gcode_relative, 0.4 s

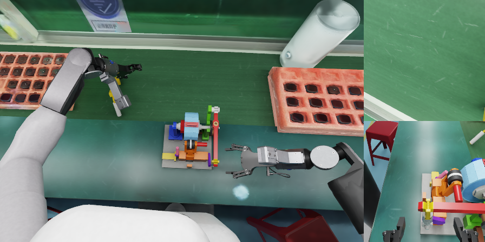R 233 -189 191, 1 83 -55, 100 0 1, 69. L 603 200 130, 46 -26 -85, -24 88 -40, 70. Camera 142 -32 841, 33 1 -94, 4 -100 0

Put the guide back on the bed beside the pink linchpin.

T1 G91 G1 X0.0 Y0.0 Z0.0 A0.0 B0.0 C0.0 S70.4
T2 G91 G1 X-1.7 Y96.9 Z-53.5 A20.1 B4.7 C-0.2 S70.4
